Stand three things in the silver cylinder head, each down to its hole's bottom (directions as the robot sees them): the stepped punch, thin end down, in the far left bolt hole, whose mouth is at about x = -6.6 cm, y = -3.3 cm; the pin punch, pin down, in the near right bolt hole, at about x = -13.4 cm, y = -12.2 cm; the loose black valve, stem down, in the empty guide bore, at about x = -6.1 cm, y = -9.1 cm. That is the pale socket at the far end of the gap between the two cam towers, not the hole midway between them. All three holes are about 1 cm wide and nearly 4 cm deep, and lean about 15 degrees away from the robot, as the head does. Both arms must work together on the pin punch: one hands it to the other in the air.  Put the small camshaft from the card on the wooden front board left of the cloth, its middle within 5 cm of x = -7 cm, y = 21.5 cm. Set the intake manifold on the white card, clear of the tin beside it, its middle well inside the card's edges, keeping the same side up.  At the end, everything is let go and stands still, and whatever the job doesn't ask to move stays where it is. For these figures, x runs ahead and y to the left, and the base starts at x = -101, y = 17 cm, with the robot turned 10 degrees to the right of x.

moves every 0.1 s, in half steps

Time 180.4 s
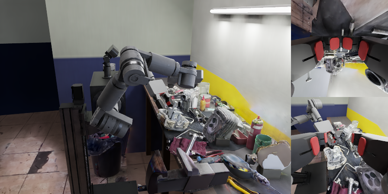C520 R551607588508547588600499492106e483541460 L543679635544574450566510574001e457621744 E500545

L507502497
L507500495
L505500495
L504502499
L502502500
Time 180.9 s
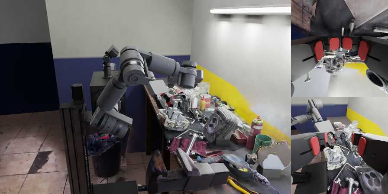C520 R551607588508547588600499492106e483541460 L545679634544574450566510574001e459621743 E500545

hold
hold
hold
hold
L500500500
L500498500
L500496502
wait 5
L500490500501500496500
L500480500499498494500
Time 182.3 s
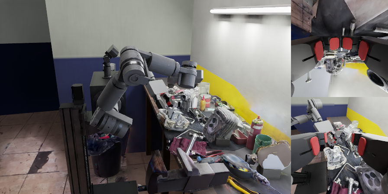C520 R551607588508547588600499492106e483541460 L544679634545574450566510574001e458621743 E500545

L510476500498496486500
L520476501499496478500
L516482500501496482500
L510490501501496490500
L506494501
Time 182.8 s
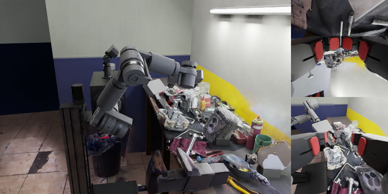C520 R551607588508547588600499492106e483541460 L546675634555568452565502576001e454622745 E500545

L504498501
hold
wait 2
L502498498500500500528
L504500499500500500528
L504502499500500498526
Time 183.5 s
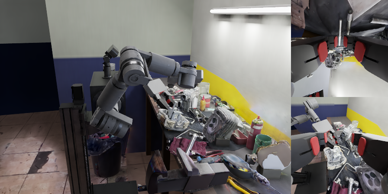C520 R551607588508547588600499492106e483541460 L548674634556567452564501577034e454622745 E500545

L502506498
L502506498
L502506498e507516497
L502506498500498500508e507518495
L500508498500498502517
